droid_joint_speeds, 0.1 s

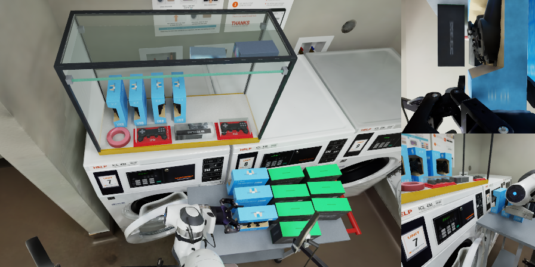R joints 21 -30 -30 -164 -95 98 134, 328 -286 -39, 6 -95 -29, 100 7 0, 71. Camera 4 -12 1028, 58 -8 -81, -5 -100 7

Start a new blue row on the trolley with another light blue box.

[0.02, -0.05, 0.10, -0.02, 0.09, -0.06, -0.02, 0.20]
